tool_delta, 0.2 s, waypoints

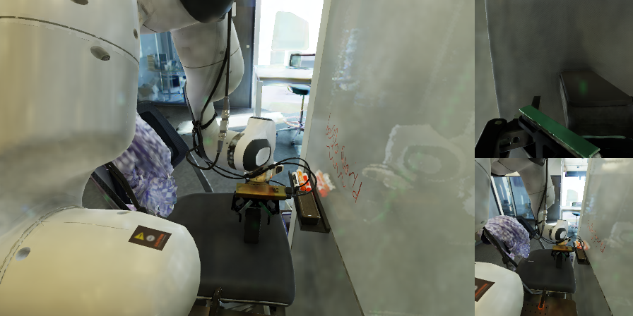R 62 535 588, -2 100 -9, -100 -1 10, 84. Camera 583, 1 45 89, 100 -1 0

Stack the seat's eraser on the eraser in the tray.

R530505499499484498500
